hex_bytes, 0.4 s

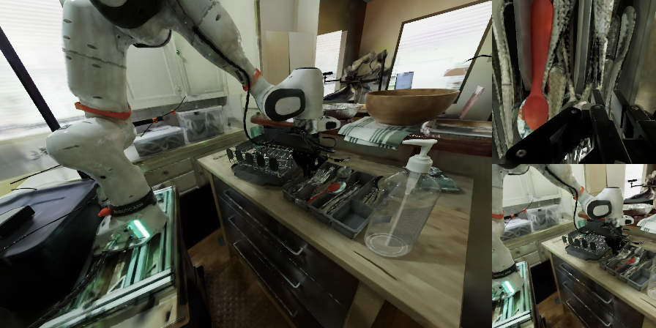R 200 314 516, 8 100 3, -60 2 80, 13. Camera 383, -5 43 90, 99 11 0

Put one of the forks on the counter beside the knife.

7FB8038C2800800800D79
